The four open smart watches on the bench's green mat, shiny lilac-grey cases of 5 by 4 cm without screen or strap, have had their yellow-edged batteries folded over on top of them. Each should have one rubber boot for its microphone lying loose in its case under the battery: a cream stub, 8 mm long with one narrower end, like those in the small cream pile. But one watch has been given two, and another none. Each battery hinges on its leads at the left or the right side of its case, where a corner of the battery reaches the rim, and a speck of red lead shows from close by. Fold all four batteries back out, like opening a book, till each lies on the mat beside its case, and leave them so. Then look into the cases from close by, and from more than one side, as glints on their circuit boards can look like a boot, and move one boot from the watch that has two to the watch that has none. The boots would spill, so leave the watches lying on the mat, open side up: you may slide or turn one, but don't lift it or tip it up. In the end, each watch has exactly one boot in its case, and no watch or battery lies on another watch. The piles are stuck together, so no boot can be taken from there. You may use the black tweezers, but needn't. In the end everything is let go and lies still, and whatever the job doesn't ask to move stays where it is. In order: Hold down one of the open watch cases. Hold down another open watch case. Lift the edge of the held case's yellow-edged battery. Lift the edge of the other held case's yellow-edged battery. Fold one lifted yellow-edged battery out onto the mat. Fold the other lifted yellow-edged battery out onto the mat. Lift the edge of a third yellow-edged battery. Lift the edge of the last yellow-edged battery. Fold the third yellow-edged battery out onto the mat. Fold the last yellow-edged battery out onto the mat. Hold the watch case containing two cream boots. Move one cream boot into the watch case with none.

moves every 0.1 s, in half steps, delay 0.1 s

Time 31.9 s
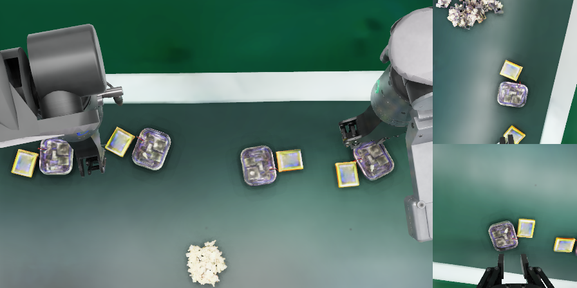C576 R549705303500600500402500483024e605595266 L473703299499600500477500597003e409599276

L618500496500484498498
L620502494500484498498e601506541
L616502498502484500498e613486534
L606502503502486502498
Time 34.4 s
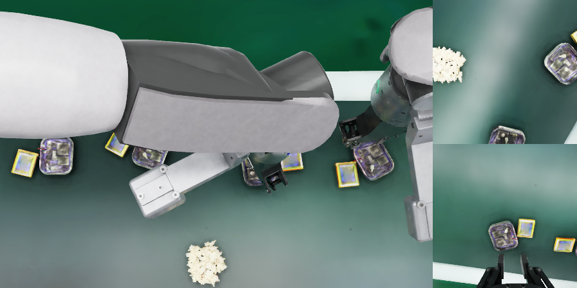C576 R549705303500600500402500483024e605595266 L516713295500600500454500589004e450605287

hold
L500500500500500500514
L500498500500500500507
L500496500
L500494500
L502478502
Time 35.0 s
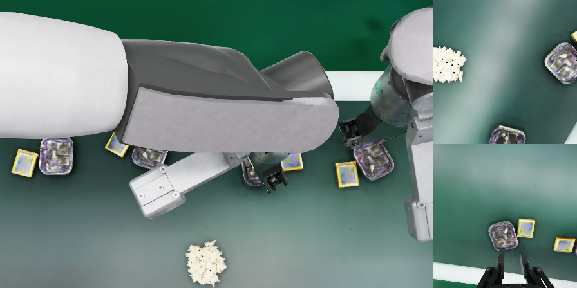C576 R549705303500600500402500483024e605595266 L517713295500600500454500589008e450604287

L502462502
L504448504500500500532
L504444506500500500532
L507454508502500500521
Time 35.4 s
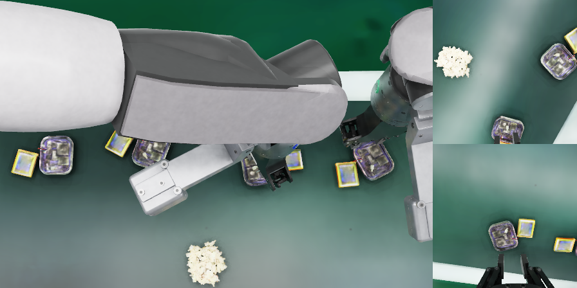C576 R549705303500600500402500483024e605595266 L517704295500600499454501589036e450600287

L505464508502500500505
L502480504
L502492502
hold
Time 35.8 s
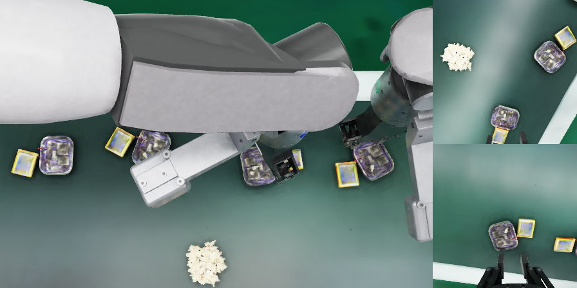C576 R549705303500600500402500483024e605595266 L518700296500600500454500589040e450596286

hold
hold
hold
hold
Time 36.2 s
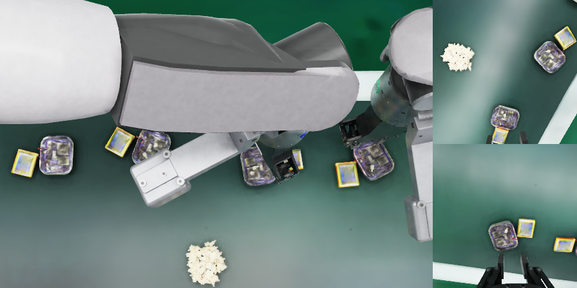C576 R549705303500600500402500483024e605595266 L518700296500600500454500589040e450596286

hold
hold
hold
hold
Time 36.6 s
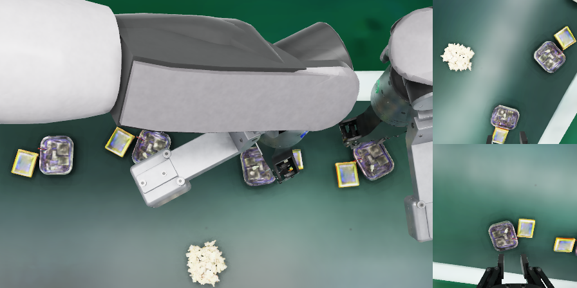C576 R549705303500600500402500483024e605595266 L518700296500600500454500589040e450596286

hold
hold
hold
hold
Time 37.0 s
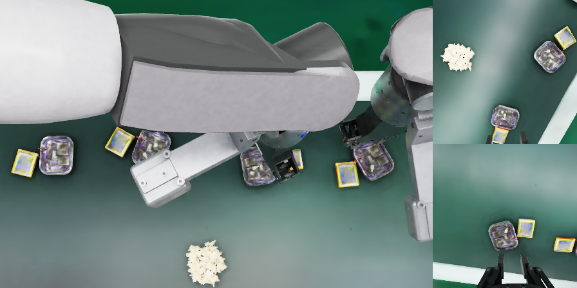C576 R549705303500600500402500483024e605595266 L518700296500600500454500589040e450596286

done
